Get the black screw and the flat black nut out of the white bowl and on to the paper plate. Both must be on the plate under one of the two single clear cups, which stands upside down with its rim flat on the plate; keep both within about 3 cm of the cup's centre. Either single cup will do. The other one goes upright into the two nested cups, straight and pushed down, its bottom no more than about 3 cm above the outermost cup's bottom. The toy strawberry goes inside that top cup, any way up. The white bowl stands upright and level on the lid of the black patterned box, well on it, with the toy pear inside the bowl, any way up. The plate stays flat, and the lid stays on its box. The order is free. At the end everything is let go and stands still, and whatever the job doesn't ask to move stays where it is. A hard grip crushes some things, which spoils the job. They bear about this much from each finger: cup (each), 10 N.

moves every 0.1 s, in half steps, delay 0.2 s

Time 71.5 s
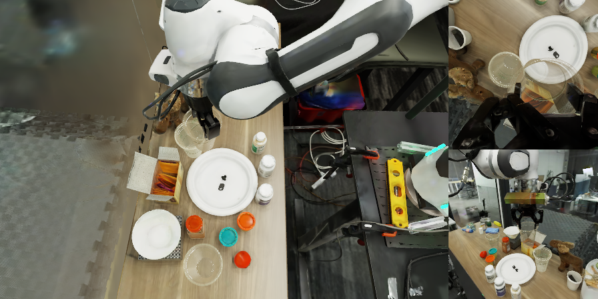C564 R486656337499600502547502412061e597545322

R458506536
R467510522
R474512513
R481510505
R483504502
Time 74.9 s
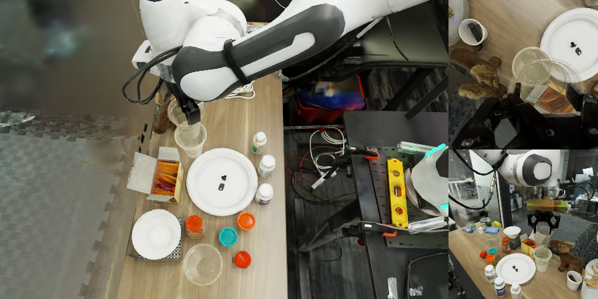C564 R476662349500600500547500412061e586556326

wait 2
R490530502
R484558507
R480564509
R477582510
R477592510
R477594510
R480592509
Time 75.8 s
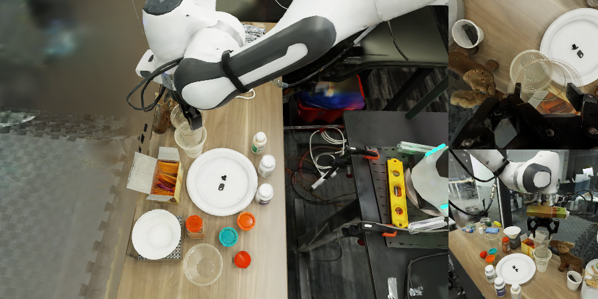C564 R476670349502600500546499411061e585559326

R480568509
R480556509
R481548508
R481536508
R482538509
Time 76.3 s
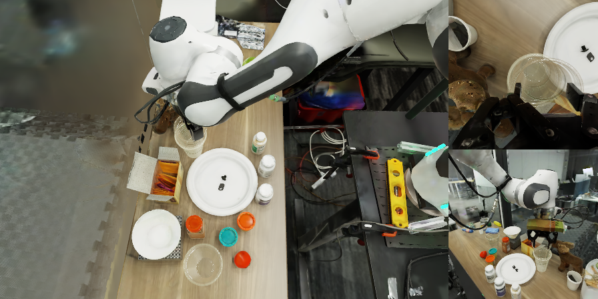C564 R476682349502600500546499411061e581564327

R482540509
R484538507
R484538507
R484536507
R484532507
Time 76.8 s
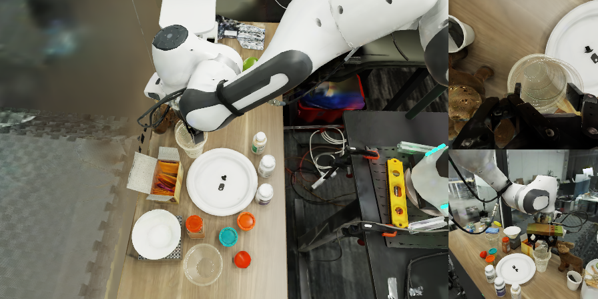C564 R476687349502600500546499411061e579566327

R484532507
R484532507
R484532507
R484526507
R484522507
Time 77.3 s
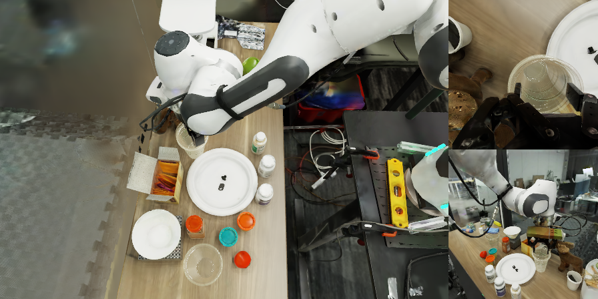C564 R477690349502600500546499411061e579568327

R484518507502500504481
R484516507500500503481
R484516507500500503483
R487514507500500503492
R487510507
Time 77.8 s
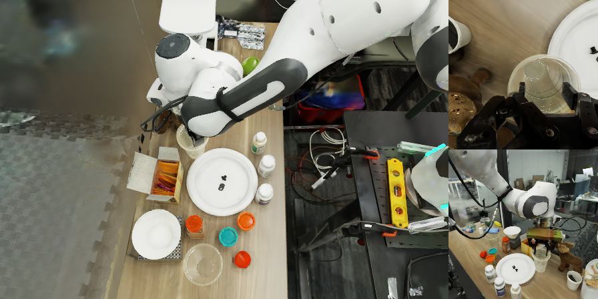C564 R476691349502600500546500411046e578569327

R500500500
R500500500
hold
R504498498
R504498498
